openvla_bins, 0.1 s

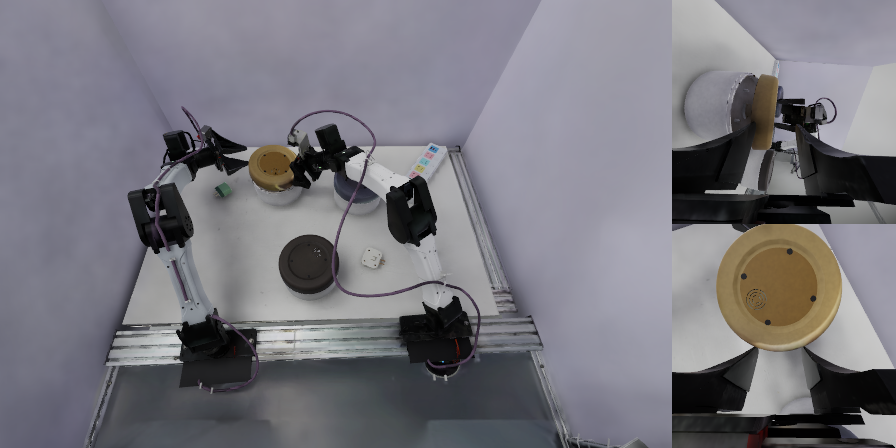R -125 -167 952, -82 3 57, 32 -80 50, 69. L -306 -226 931, 84 -37 39, 14 -55 -82, 64. Camera 857, 2 -51 -86

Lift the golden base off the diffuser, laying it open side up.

129 131 132 126 132 126 202 131 129 129 125 126 129 191
